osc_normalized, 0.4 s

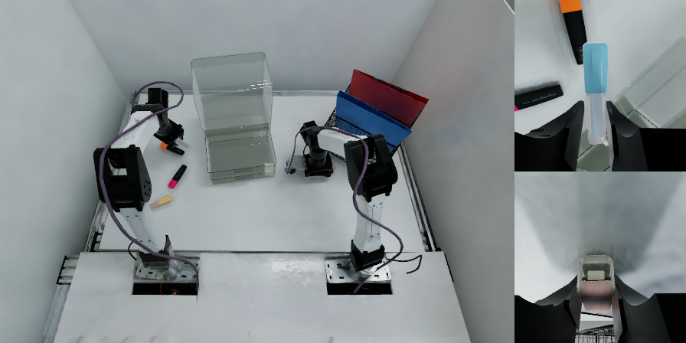R 357 -246 12, 2 -15 -99, 99 10 1, 26. L 429 312 114, 39 13 -91, 80 -54 27, 21. Camera -166 17 965, 48 0 -88, 0 -100 0

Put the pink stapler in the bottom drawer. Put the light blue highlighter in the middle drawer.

[0.000, 0.000, 0.000, 0.000, 0.000, 0.000, 0.66, -0.190, -0.210, 0.129, 0.021, 0.028, 0.138, 0.78]
